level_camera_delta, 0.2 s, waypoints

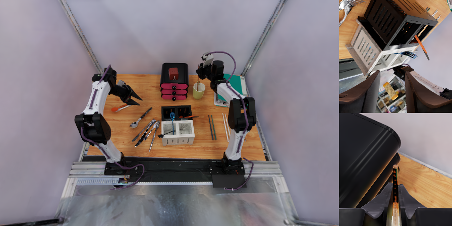R 173 720 762, -48 22 85, 87 1 49, 5. L -192 709 512, 62 76 18, 58 -61 54, 29. Camera 943, -2 86 52, 100 2 0

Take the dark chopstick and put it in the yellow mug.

R500516497500500500495 L500501500500500499501
